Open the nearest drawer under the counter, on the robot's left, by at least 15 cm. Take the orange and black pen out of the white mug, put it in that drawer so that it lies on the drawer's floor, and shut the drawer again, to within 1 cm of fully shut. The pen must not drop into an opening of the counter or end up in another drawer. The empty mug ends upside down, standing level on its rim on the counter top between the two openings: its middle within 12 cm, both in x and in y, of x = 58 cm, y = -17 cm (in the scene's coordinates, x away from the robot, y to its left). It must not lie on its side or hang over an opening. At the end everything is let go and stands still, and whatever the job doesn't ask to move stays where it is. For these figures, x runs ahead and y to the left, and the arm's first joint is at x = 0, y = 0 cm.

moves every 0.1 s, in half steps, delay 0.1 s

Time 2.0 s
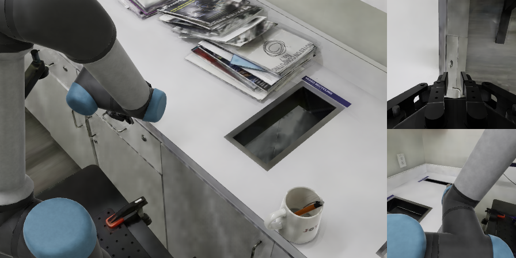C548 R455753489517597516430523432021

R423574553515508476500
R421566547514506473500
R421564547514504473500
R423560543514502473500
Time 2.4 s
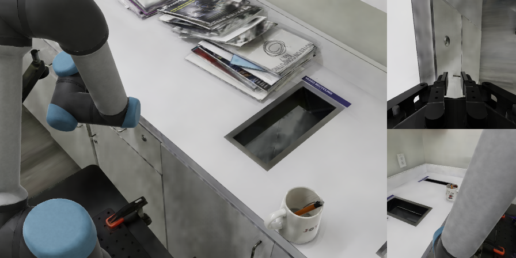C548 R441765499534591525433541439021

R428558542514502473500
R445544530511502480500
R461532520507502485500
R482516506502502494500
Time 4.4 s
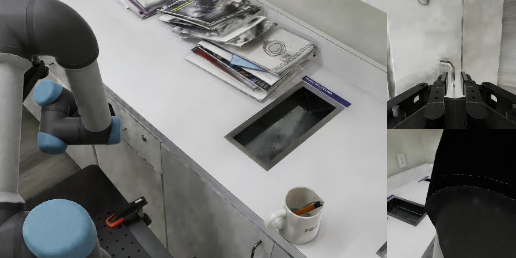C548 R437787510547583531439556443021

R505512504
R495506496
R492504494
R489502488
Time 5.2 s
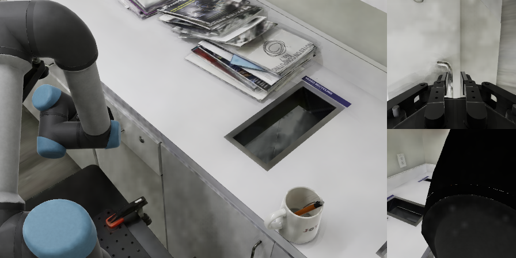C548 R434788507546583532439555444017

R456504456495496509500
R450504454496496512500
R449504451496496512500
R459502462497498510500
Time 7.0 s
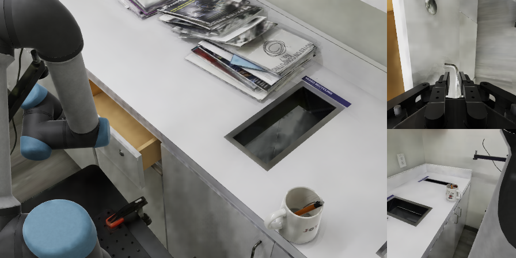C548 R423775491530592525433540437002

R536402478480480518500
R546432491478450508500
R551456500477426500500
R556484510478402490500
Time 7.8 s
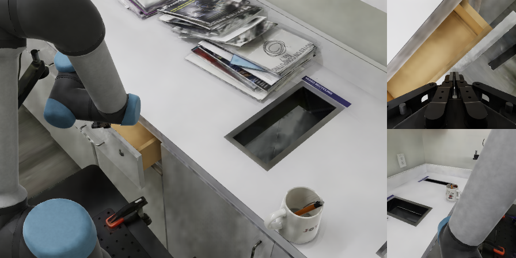C548 R440761491514598515518512402001

R555496519480400489499
R543498514486426491499
R530498511489448494499
R516500505495476496499
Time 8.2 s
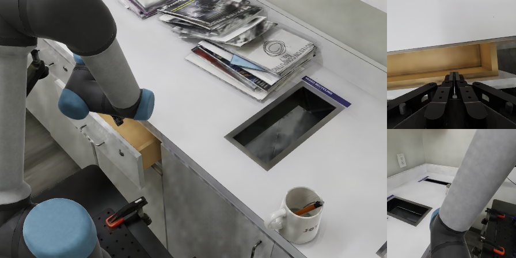C548 R447761493513598512565501424001

R509500505498490499499
R506500502
R504502501
R506502499
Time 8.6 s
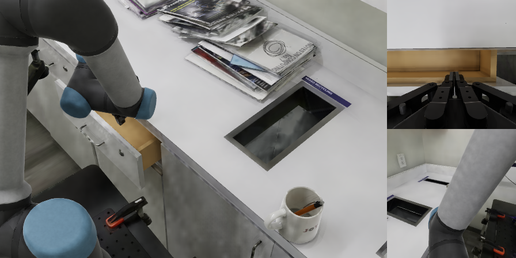C548 R448760493512598512568500427001

R504502501
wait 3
R501508498
R503514500
R503530500
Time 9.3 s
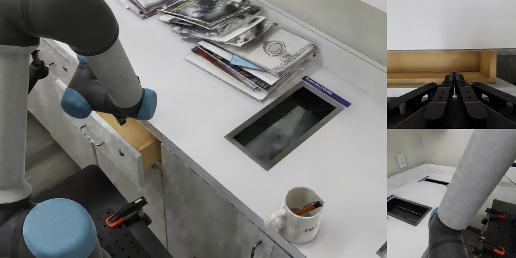C548 R448762493513598512568500427001

R503542500497500500499
R501548498
R498546499496500502499
R494534495
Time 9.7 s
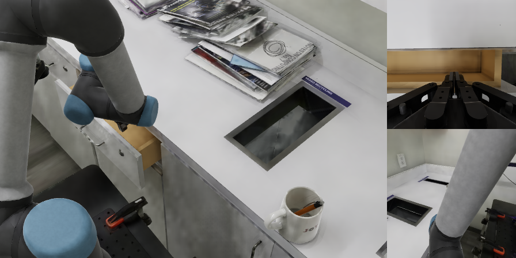C548 R448769493512599511568499427001

R491522492497500503499
R486508489496500505499
R500500500500500500499
R500500500
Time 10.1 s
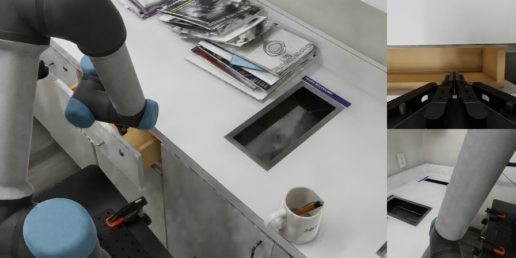C548 R447771492511599509568499426001

R506488499
R503492497
R498494496
hold
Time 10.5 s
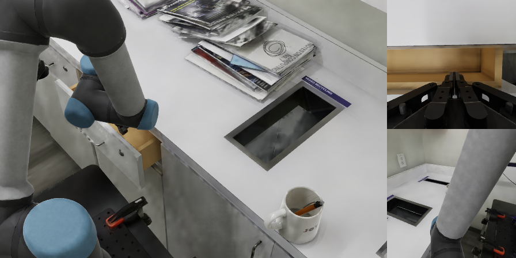C548 R448770492512599510568499426001

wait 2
R497500497499500502499
R495500496
R492498494496500505499
R488498493496500505499
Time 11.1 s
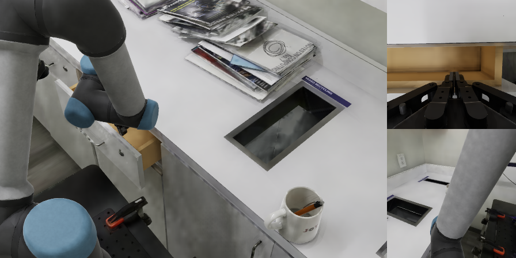C548 R448770491511599509568499426001

R485498490495500506499
R483498486496500505499
R474498479496500505499
R466496472496500505499
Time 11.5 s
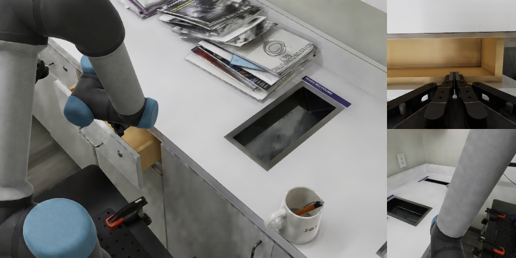C548 R445770489508600506568499426001

R455498463494500508499
R450498457492498509499
R445498453492498509499
R445496453492500509499
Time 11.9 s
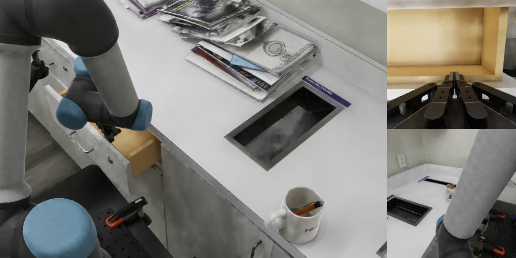C548 R437770482503600502568499427001

R455498461494500508499
R462498467496500505499
R475498480
R481498485
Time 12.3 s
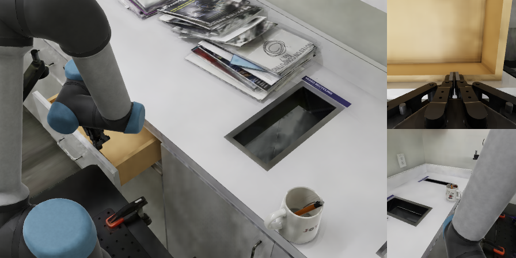C548 R430770475500600499568499427001

R491498495
R495498496
hold
hold
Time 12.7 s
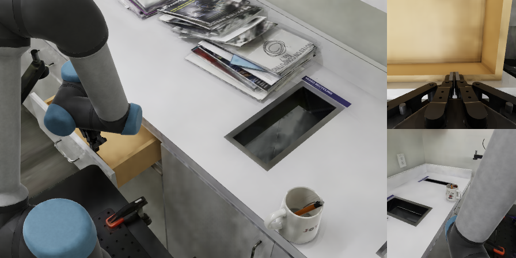C548 R429770474500600499568499427001

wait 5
R506490505
R512480510
R536454516500502500499
R555436519501504498499
R583416506503510497522
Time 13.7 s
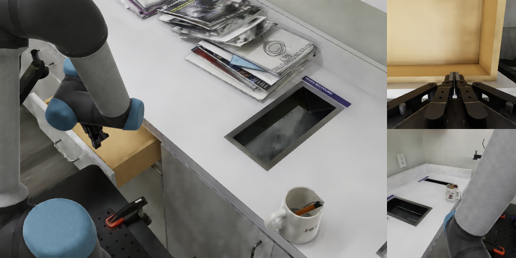C548 R434763476500600499567499426001

R598412490504516495522
R615406475502522494521
R619406471502522494508
R620406466502522491500
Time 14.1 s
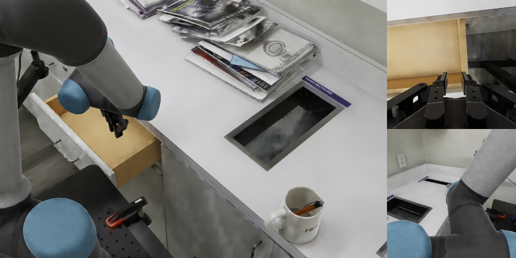C548 R452746473503600500558499419023

R620408463502522491500
R620416453502526491500
R622424445503528493500
R622438429503532490500
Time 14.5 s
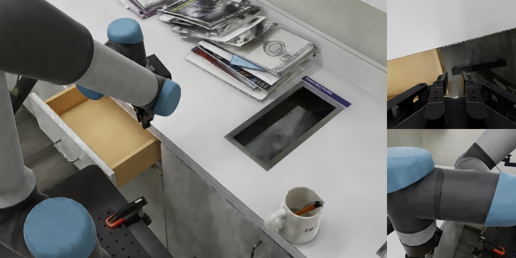C548 R474730465508600501545498411023

R621448418503534490500
R618458408502536488500
R620460407503536490500
R618460405503536490500
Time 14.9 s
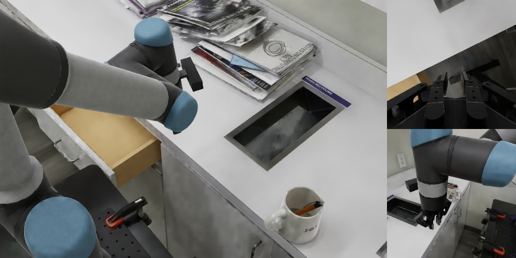C548 R495722450515599501524497403023

R619460404503536490500
R618460405502536488500
R619460404502536488500
R617464404503534490500
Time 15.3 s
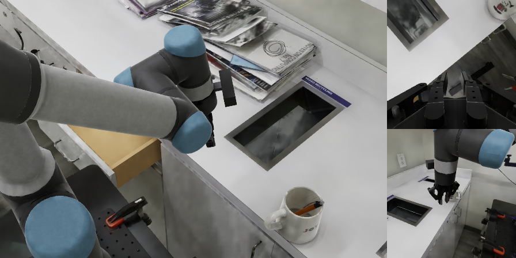C548 R516714433521598499502498400023

R617468404503530490500
R611480407502520494500
R608488408501512496500
R600498411
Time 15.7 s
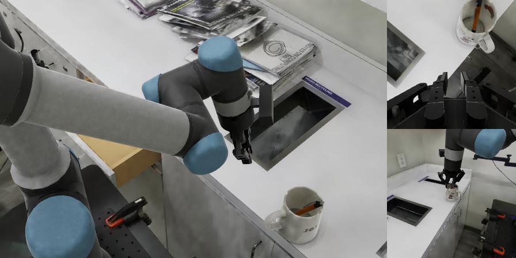C548 R536710416525597497487500401023

R594502416
R572504437
R552504455
R526502477
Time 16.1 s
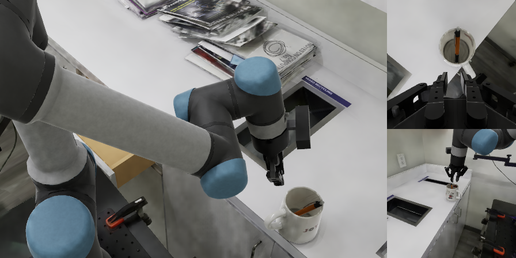C548 R549711404525597497487500401023

R514500489
R505500497
R505500497
R504500498
R504500498
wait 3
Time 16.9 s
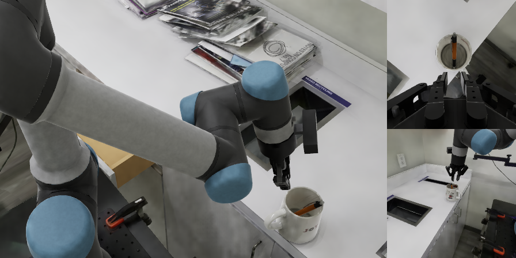C548 R551711403525597497486500401023

hold
R510508498
R517516495
R533536494500504500500
R545548493
R556560491500506500500
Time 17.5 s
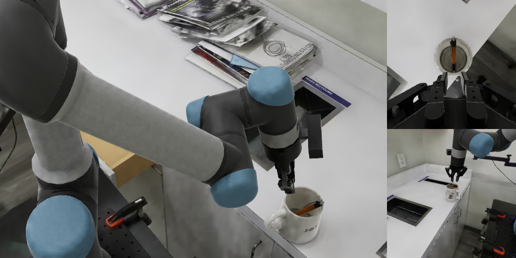C548 R556716402525597497485500401023

R556562491
R548558492
R536554493497502500500
R525546495
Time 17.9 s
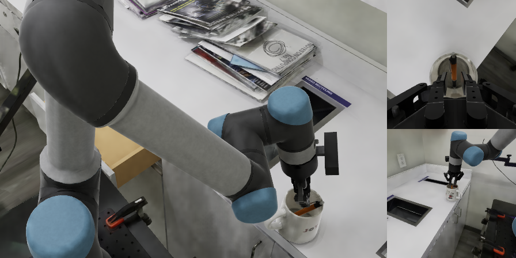C548 R565727400525597496483500401023

R520546498
R514536499
R513532500
R508520499500500500477
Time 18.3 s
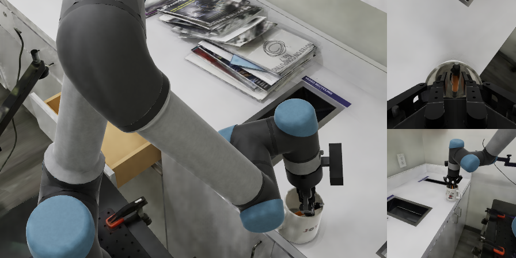C548 R568734400525597495483499402023

R506514499500500500477
R503504500500500500479
R500504500502500501485
R497504500502500501485
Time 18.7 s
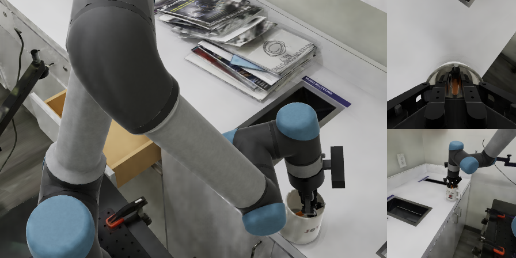C548 R569735400526597495482499402015

R497504500502500501485
R497504500
R497504500
R497504500
R496504499
R496504499
R497504500
R497504500
R496504499
R496504499
R496504499
R497494500
R497486500
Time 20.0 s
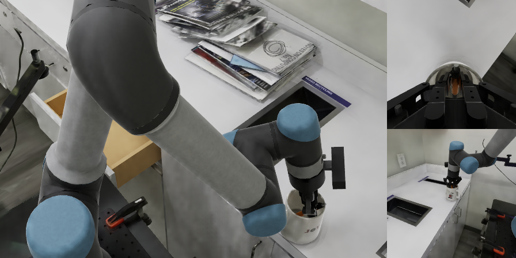C548 R569735400525597495483500402015

R500464500
R503446500
R510418498
R513406497
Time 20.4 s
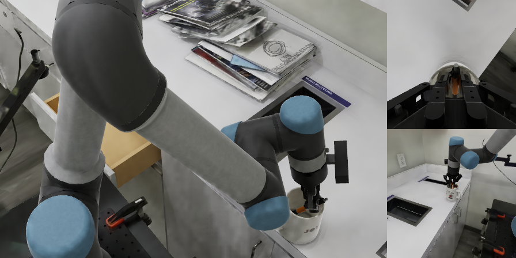C548 R570727399525597495482500402015

R517396498
R517396498
R514416499
R510440498
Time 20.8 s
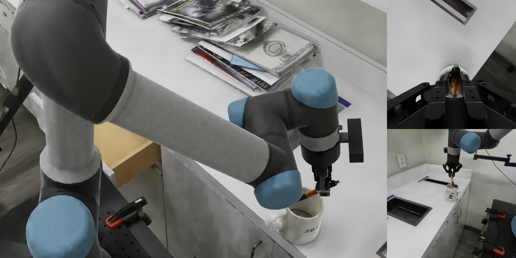C548 R572709399525597495482500402015

R504472501
R503484500
R500494500
R500494500
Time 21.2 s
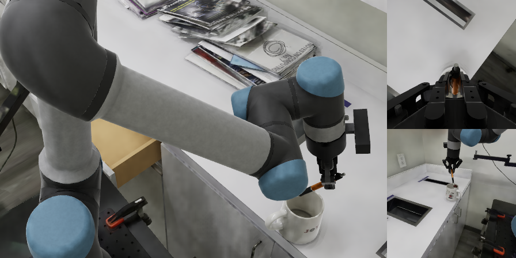C548 R573706399525597495482500402015

R500496503
R500496503
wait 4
R484502510502502501490
R467506522502504504490
R430516548504510508490
R403522565506514512490
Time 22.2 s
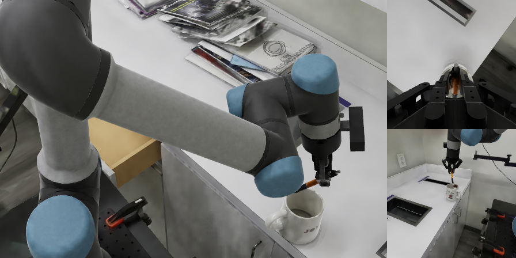C548 R568707403523597496480501402015

R378528581509516515490
R373528583509516518490
R370530587509518518490
R371530586509518518490
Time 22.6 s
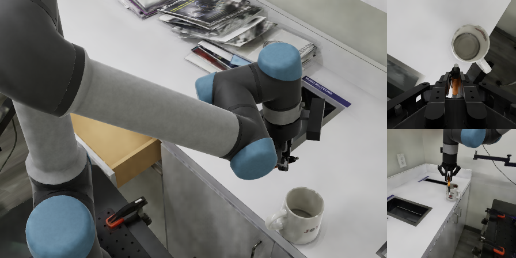C548 R546711418513599500469504405015

R370530587509518518490
R369530585509518518490
R368530586509518518490
R369530585507518516490
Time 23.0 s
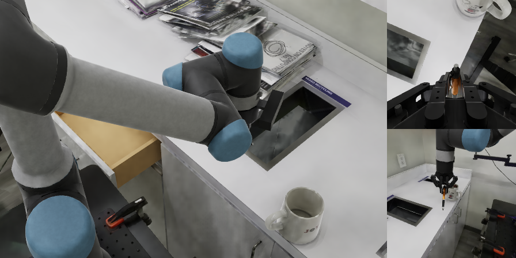C548 R522716434503600505458505410015

R368530586509518518490
R369530585509518518490
R369532585509518518490
R371534586507518516490
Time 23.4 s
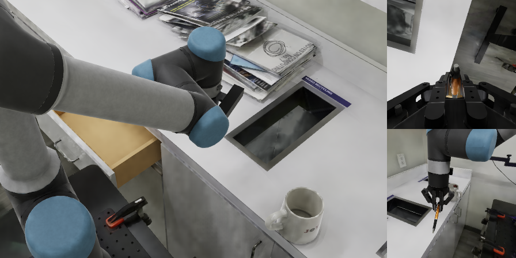C548 R499721450493599511447506415015

R376546582507518516490
R380556581507516516490
R389572577507516516490
R391580577507516516490
